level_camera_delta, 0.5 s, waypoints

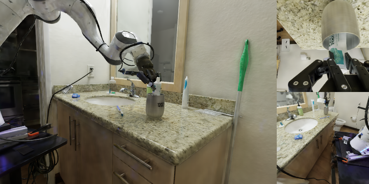R 82 65 650, 38 75 -55, 82 0 58, 27. Camera 203, 0 13 99, 100 -3 0

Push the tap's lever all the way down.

R509504495499500500535
